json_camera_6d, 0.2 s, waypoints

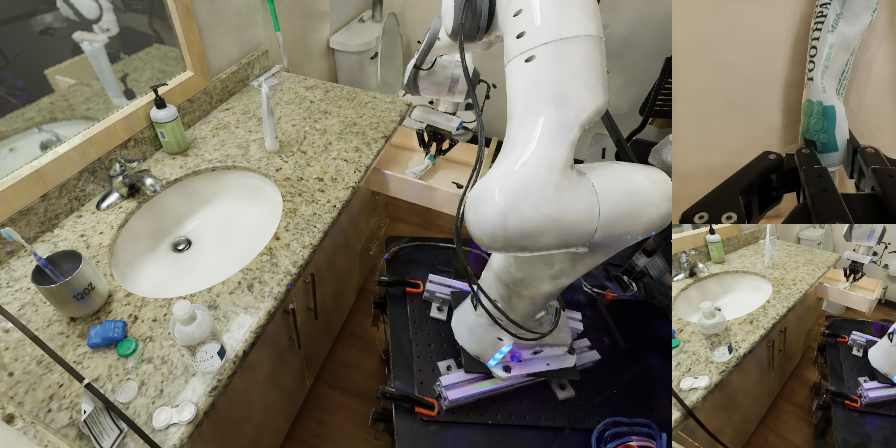R 302 -205 1176, -9 78 62, -81 -42 41, 24. Camera 608, 0 -68 -73
{"arm": {"position": [0.302, -0.205, 1.176], "rotation": [-0.584, 0.463, -0.666, -0.807, -0.421, 0.414], "gripper": 0.024}}

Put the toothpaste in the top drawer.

{"arm": {"position": [0.301, -0.205, 1.189], "rotation": [-0.583, 0.463, -0.667, -0.807, -0.429, 0.406], "gripper": 0.056}}
